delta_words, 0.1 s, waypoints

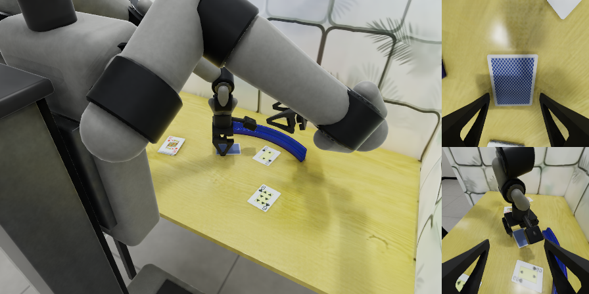R 150 455 716, -90 30 32, 34 1 94, 79. L 4 626 782, 0 100 -1, 3 -1 -100, 75. Camera 644, 0 63 78, 100 0 0

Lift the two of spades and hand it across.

R right 0 tipaway 0 open 2 L right 1 away 2 tipaway 0 open 1
